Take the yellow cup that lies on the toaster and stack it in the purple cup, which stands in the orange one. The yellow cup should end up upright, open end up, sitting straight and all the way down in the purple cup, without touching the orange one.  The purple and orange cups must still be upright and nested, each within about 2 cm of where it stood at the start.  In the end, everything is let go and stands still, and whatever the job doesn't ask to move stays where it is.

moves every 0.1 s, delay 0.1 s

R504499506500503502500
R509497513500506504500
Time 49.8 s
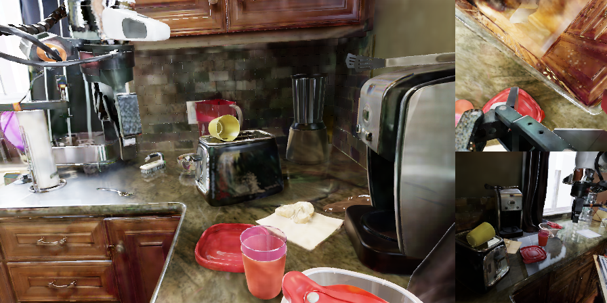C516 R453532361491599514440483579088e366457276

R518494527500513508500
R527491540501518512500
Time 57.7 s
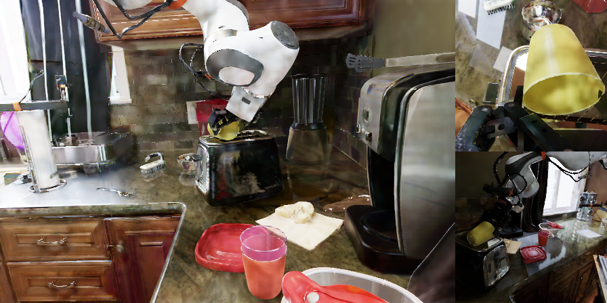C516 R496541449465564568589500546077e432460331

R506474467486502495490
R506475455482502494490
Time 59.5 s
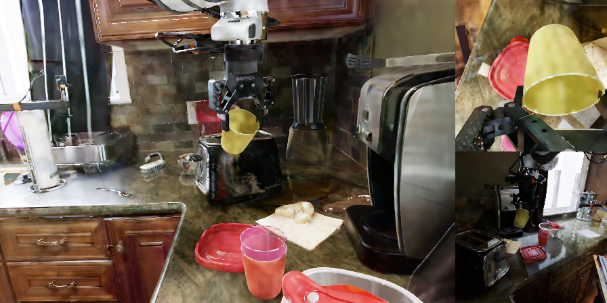C516 R506531395496599512592499540077e414449315

R505503447481504493490
R505504447481505493490
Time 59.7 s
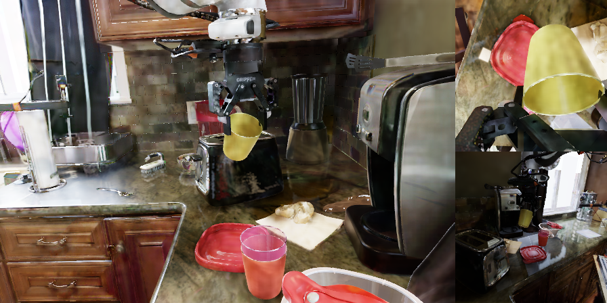C516 R507532387500600501592499539077e413448313

R506504445480505492490
R506504447481505493490
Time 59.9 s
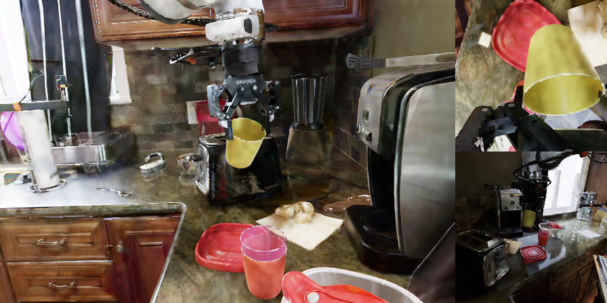C516 R508533382503600495592499539077e412448312

R506506447481505492490
R507507446481505492490
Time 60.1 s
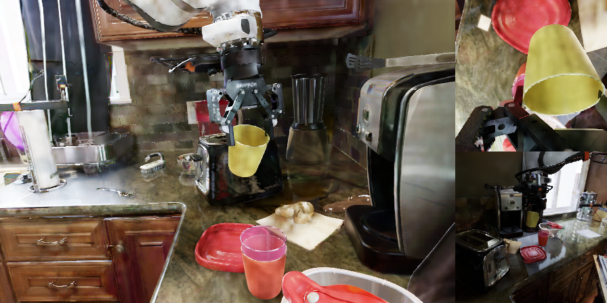C516 R509535373508598484593499538077e411448311

R507507449482504492490
R507509451482504492490
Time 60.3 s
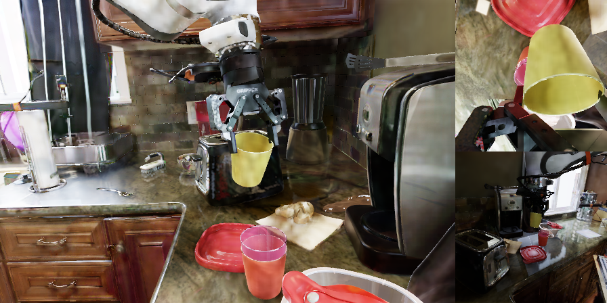C516 R510536368510597478593499537077e410447311

R506510455483504492490
R506509460484504493490
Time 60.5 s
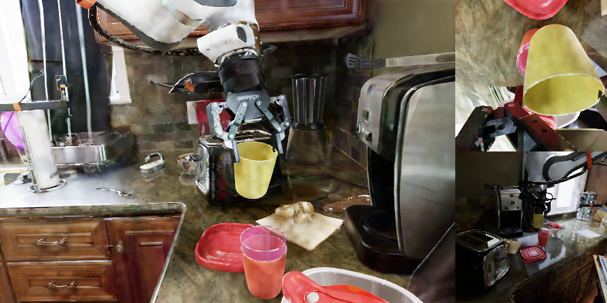C516 R511539360514594468593498536077e410447310

R506507466486504493490
R505502476490503494490
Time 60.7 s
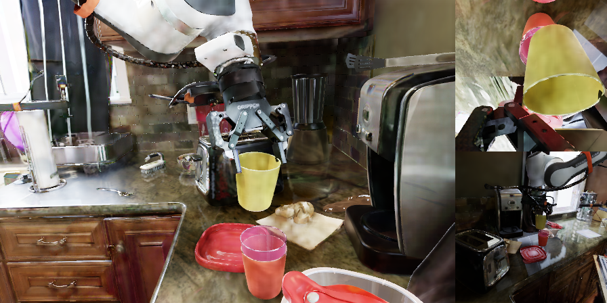C516 R511542355516591461594498535077e410447310

R505502481492503495490
R505503485494502496490
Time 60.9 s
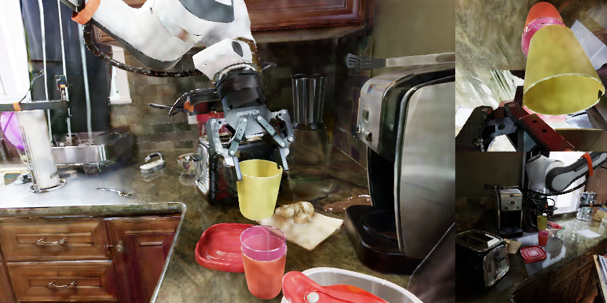C516 R511543353517589458594498535077e410447310

R506503487494502496490
R507503488495502496490
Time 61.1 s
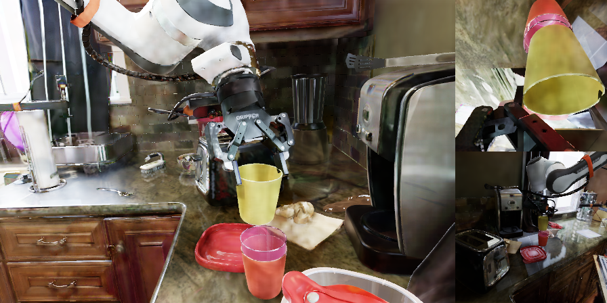C516 R511544351518588456594498534077e410447310

R508503490495501496490
R509504491496501496490
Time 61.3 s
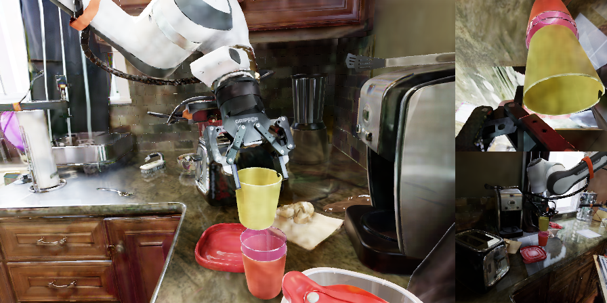C516 R511545349518587454594499534077e410447310

R510505492496501496490
R511504493496501496490
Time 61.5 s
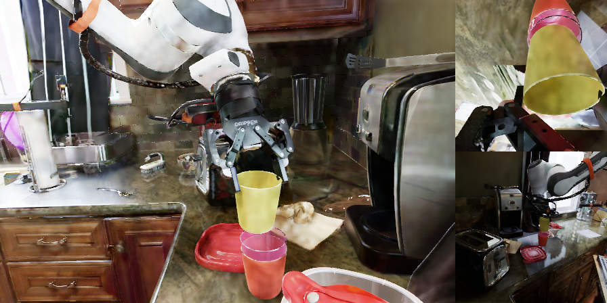C516 R511546348518587453594499534077e410447310

R511502495497501496490
R511500497497501496490
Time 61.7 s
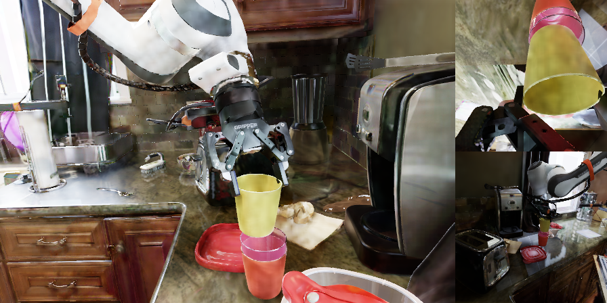C516 R510547348518586453594499534077e410447310

R511499498498501496490
R511498498498501497490
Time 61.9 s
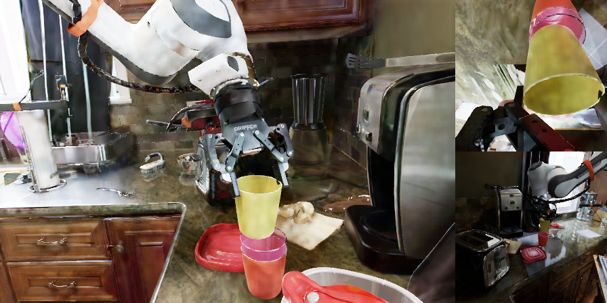C516 R510548347518586452594499534077e410447310

R511498498498501497490
R510499498498501497490
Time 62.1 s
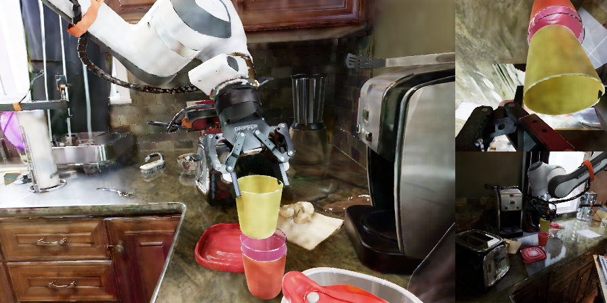C516 R511547347519586452594498533077e410447310

R508499500
R506499501
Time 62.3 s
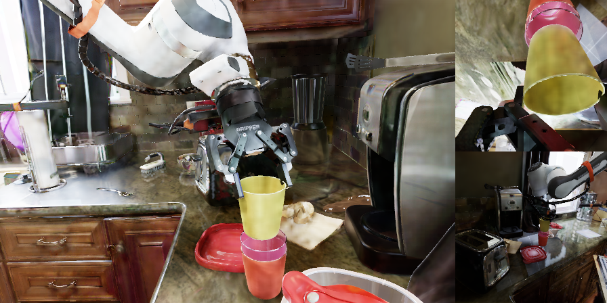C516 R512548346520585451594497533077e410447310

R504498502
R502498501
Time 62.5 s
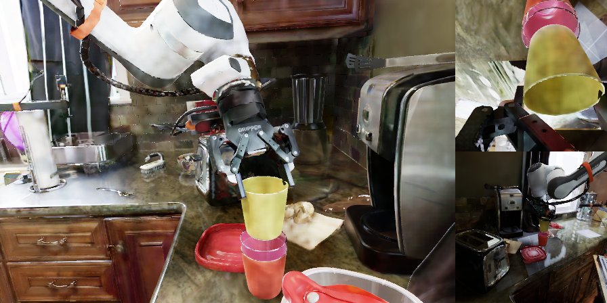C516 R513548347521584451594496533077e411448311

hold
hold
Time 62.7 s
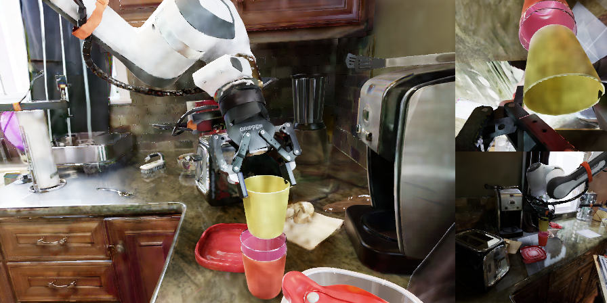C516 R514547347521585451594496533077e411448311

hold
R498500499
R498500499
R498500499
R498500499
R498500499
R498500499
R498500499
R498500499
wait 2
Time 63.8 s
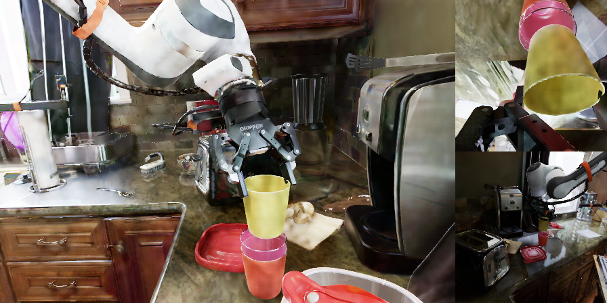C516 R514547347521584451594496533077e411448311

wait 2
R499505500
R498510500
R497520500
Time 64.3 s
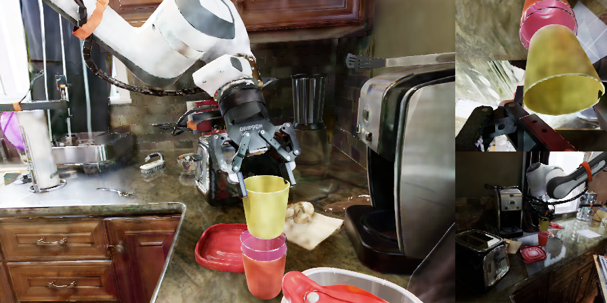C516 R513548347520584450594496533077e411448311

R496528501
R498534502
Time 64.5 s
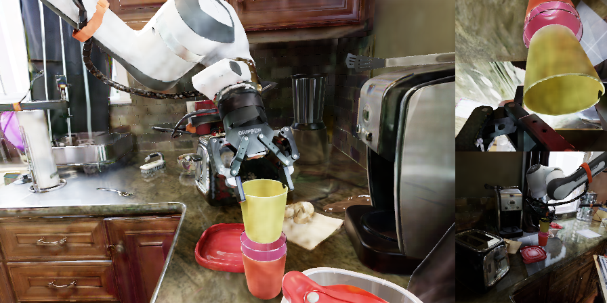C516 R512549346520584450595497532077e411448311

R501534503
R503527503
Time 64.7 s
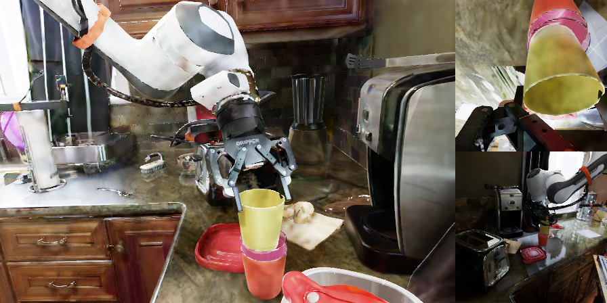C516 R511554346519584449595498532077e413448312

R504522503
R505519503
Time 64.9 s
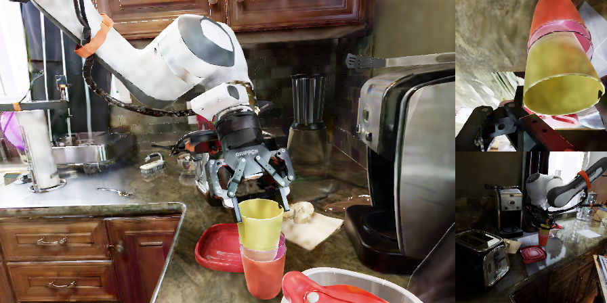C516 R511558346519584449595498532077e414449314

R505517503503499498490
R505514502503499499490
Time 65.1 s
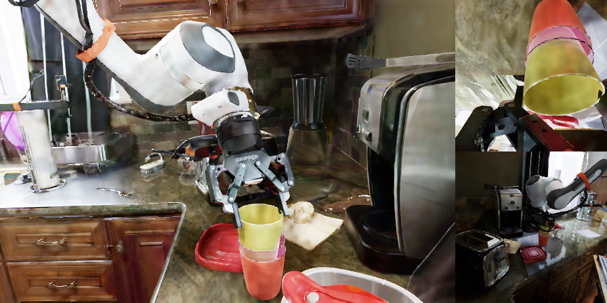C516 R511560346519584449595498532077e415449314

R505513501
R505512501
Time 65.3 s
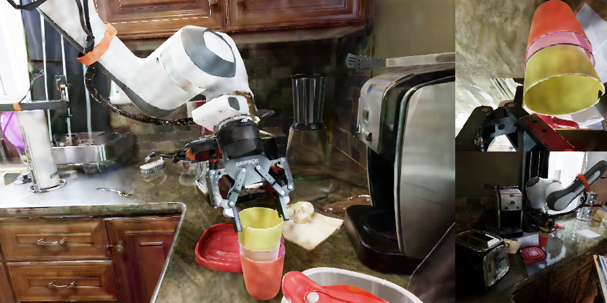C516 R511562347519584449595498532077e415449315

R505513502
R505513502
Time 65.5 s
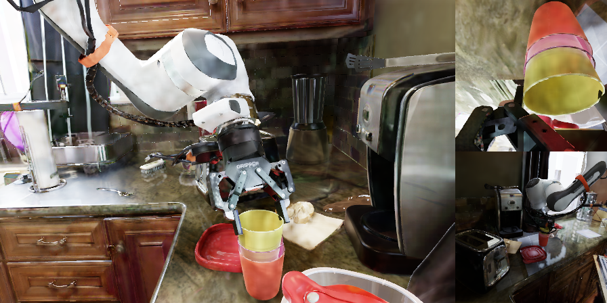C516 R511563346519584449595499532077e416449315

R505512502
R505510501502499498490
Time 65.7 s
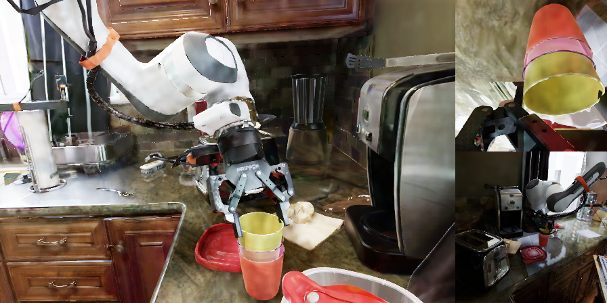C516 R511564347518584449595499532077e416449315

R505509501502499498490
R505507501502499498490
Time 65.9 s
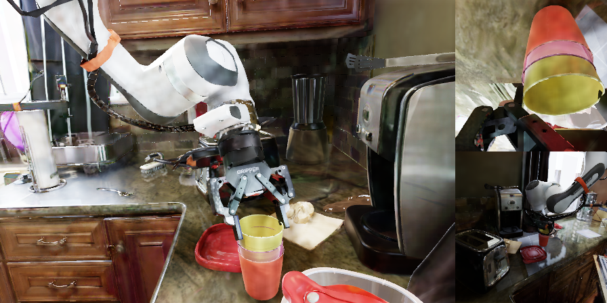C516 R511565347519584449595499532077e417450316

R504505501502500498490
R504504502502500498490
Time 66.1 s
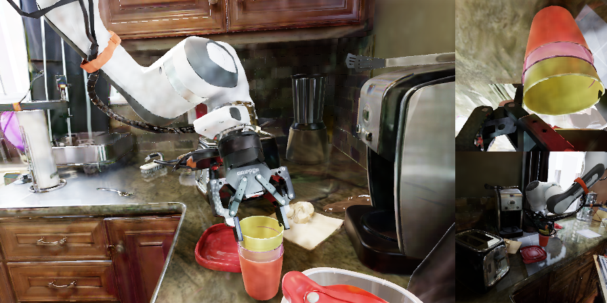C516 R511566347519584449595499533077e417450316

R504504502502499498490
R504504501
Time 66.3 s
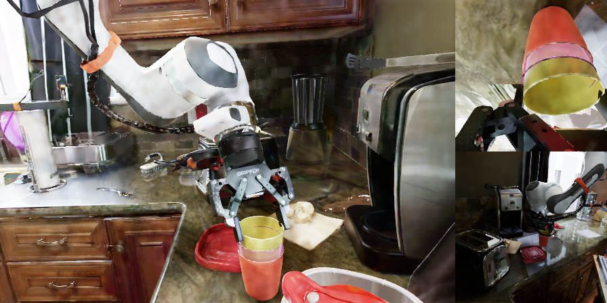C516 R511566347519584449595498532077e417450316

R503503500
R501502499
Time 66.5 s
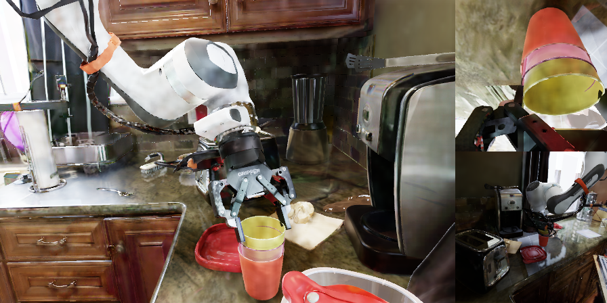C516 R512566347520584450594497533077e417450316

R500502499
R499502499
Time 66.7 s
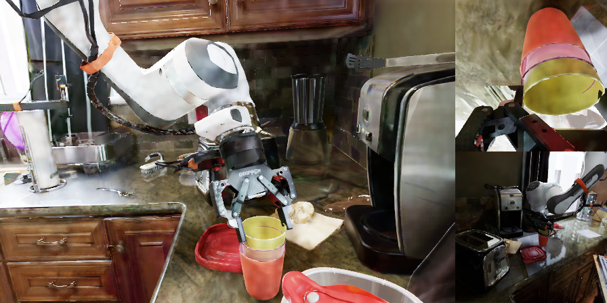C516 R512566347521584450594497533077e417450316

R499502500
R499502500
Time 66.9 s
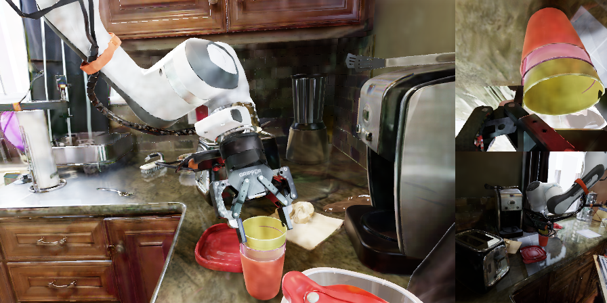C516 R512566347521584450594497533077e417450316

R499501500500500500514
R500500500500500500512
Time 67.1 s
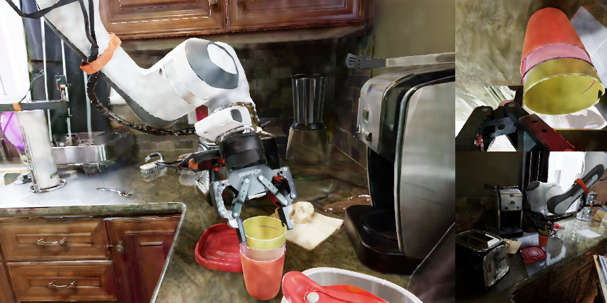C516 R512566347521584450594497533077e417450316

R499493503500500500512
R498486505500500500506
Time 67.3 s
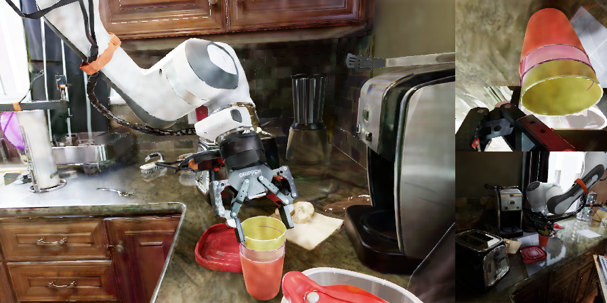C516 R512567347521584450594496533082e417450316

R496472510
R494458515
